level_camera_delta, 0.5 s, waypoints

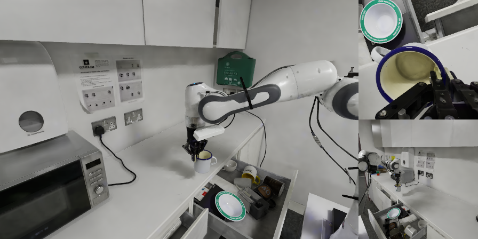R 75 459 677, 4 100 -6, -85 0 -53, 8. Camera 612, 0 36 93, 100 0 0

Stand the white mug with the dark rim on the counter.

R424546510500502500492
